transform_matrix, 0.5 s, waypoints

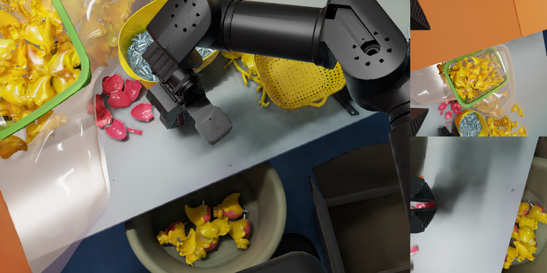R 439 -31 29, 0 0 -100, -32 95 0, 9. L 371 345 524, 52 -15 -84, -26 -97 2, 108. Camera 150 16 1026, 23 -8 -97, -34 -94 0
right matrix: -0.946 -0.323 -0.003 0.439 -0.323 0.946 -0.001 -0.031 0.003 0.000 -1.000 0.029; gripper: 0.009
left matrix: 0.811 -0.258 0.524 0.371 -0.207 -0.966 -0.154 0.345 0.546 0.017 -0.837 0.524; gripper: 0.108

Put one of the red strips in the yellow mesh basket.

right matrix: -0.991 -0.135 0.002 0.408 -0.135 0.991 0.003 -0.154 -0.002 0.003 -1.000 0.116; gripper: 0.000
